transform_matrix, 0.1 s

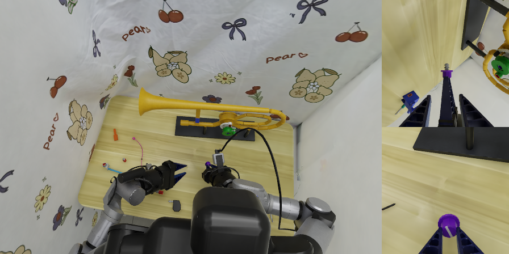R 366 -17 122, 63 34 -69, 31 -93 -18, 17. L 329 92 162, 49 -64 -59, 75 -3 66, 33. Camera 20 56 1292, 41 2 -91, 7 -100 1
right matrix: 0.707 0.314 0.634 0.366 0.105 -0.933 0.344 -0.017 0.699 -0.176 -0.693 0.122; gripper: 0.017
left matrix: 0.436 0.752 0.494 0.329 0.768 -0.025 -0.640 0.092 -0.469 0.658 -0.589 0.162; gripper: 0.033

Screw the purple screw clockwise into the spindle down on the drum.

right matrix: 0.648 0.394 0.652 0.373 0.252 -0.919 0.304 -0.026 0.719 -0.033 -0.695 0.112; gripper: 0.000
left matrix: 0.435 0.753 0.493 0.329 0.768 -0.025 -0.640 0.092 -0.469 0.657 -0.590 0.162; gripper: 0.034
